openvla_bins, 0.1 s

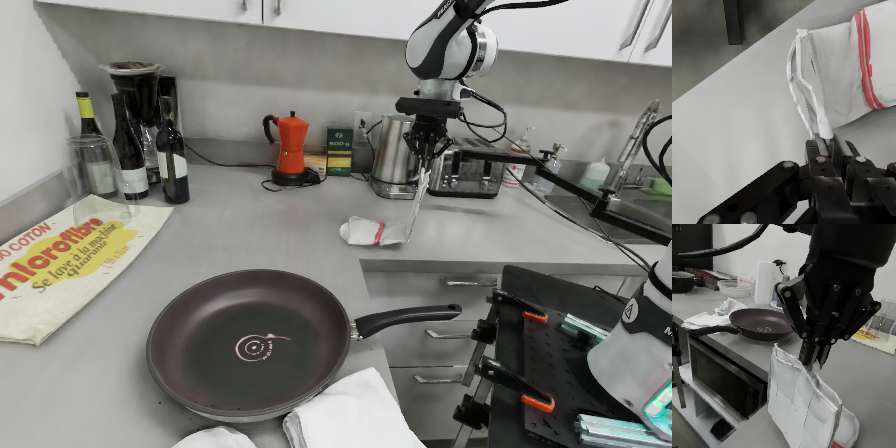R 223 -142 906, -3 90 44, -87 -24 42, 9. Camera 477, 9 -89 -46

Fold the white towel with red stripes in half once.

128 128 128 128 128 128 1
